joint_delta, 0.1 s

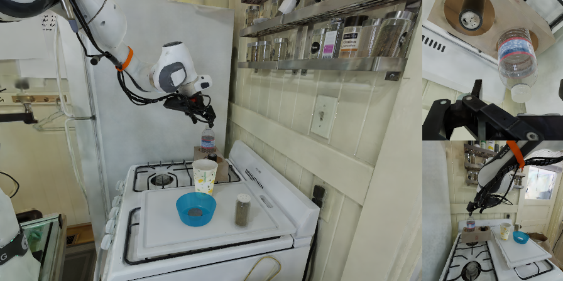R joints 8 8 14 -119 -5 155 1, 642 250 263, 44 16 -88, -38 92 -2, 87. Camera 245 -545 504, 45 83 -33, 88 -47 4

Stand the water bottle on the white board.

R505504501495505526514499
